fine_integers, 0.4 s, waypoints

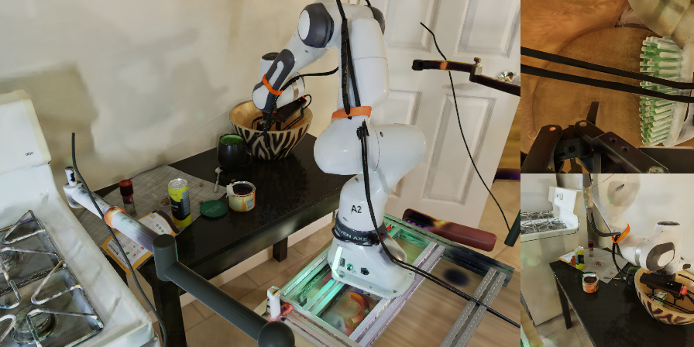R 584 -340 66, 14 -18 -97, -7 98 -19, 88. Camera -426 849 859, 57 -63 -52, -74 -67 0
58369,-33957,6551,-1236,29949,-2750,8780

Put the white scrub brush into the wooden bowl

57957,-33483,15071,-1258,30112,-2437,8780
